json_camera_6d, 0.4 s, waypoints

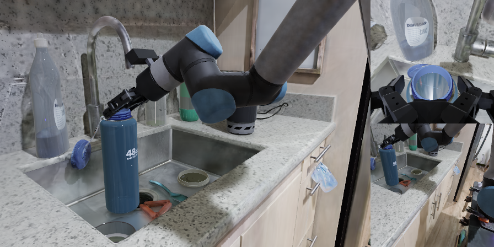R -172 -32 656, -76 48 45, 39 -23 89, 85. Camera 410, 0 -97 -26
{"arm": {"position": [-0.172, -0.032, 0.656], "rotation": [-0.526, -0.850, 0.012, 0.385, -0.226, 0.895], "gripper": 0.085}}

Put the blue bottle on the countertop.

{"arm": {"position": [-0.172, -0.030, 0.658], "rotation": [-0.529, -0.849, 0.002, 0.381, -0.235, 0.894], "gripper": 0.045}}
